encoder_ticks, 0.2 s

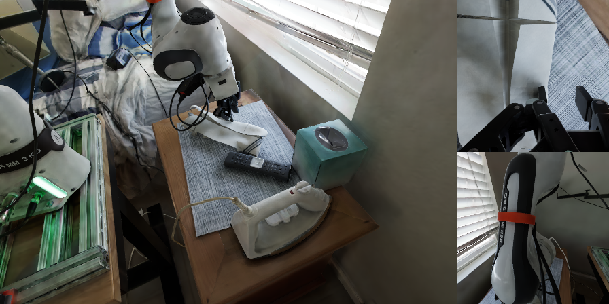R joints -8 38 18 -140 21 189 38, 486 88 49, 19 16 -97, 78 58 25, 37. Camera 278 -496 545, 19 65 -73, 90 -41 -13
1956,2486,2252,456,2282,4202,2481,37

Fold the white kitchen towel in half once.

2166,2284,2066,405,2267,4003,2578,78
